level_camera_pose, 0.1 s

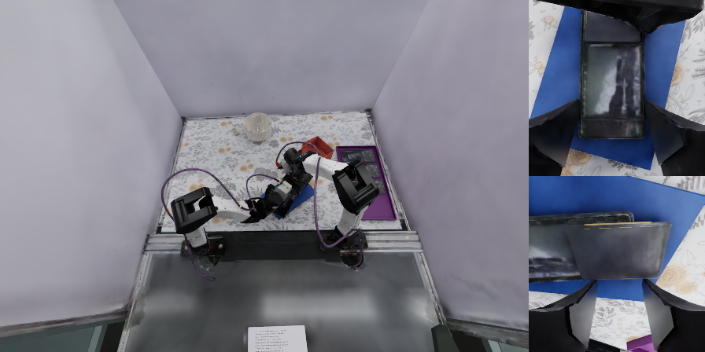R 121 924 441, -8 99 12, 66 -4 75, 51. L 23 928 375, 52 59 62, 76 0 -65, 76. Camera 952, -5 87 48, 100 6 0
R530731360492599512566496575051 L506732344552559562576500435076

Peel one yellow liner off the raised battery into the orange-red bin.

R534731358493599515578496562045 L505733343551561561576501435058
